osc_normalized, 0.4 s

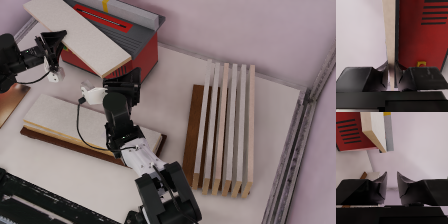R 327 -128 265, 94 34 0, 3 -9 100, 26. L 425 153 238, 74 -67 -1, -1 1 -100, 15. Camera -309 -439 1073, 55 18 -82, 31 -95 0

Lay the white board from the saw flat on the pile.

[0.025, -0.352, -0.009, 0.161, 0.184, -0.169, 0.40, -0.001, -0.004, 0.000, -0.001, 0.006, 0.001, 1.00]
